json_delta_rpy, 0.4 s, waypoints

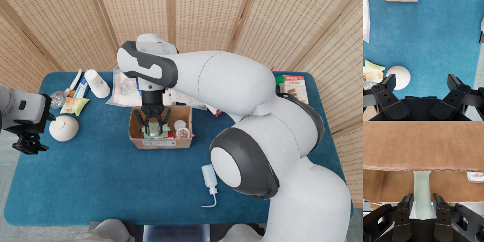R 388 101 156, -78 -5 -62, 7 -100 -2, 34. L 321 396 292, -1 1 -100, -100 -6 1, 85. Camera 153 0 855, 37 0 -93, 3 -100 2

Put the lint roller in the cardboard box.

{"right": {"position": {"x": -0.2, "y": -3.7, "z": -0.9}, "rotation": {"roll": -0.9, "pitch": -1.0, "yaw": 1.5}, "grip": 0.00}, "left": {"position": {"x": -0.1, "y": 0.0, "z": 0.0}, "rotation": {"roll": 0.0, "pitch": 0.1, "yaw": 0.0}}}
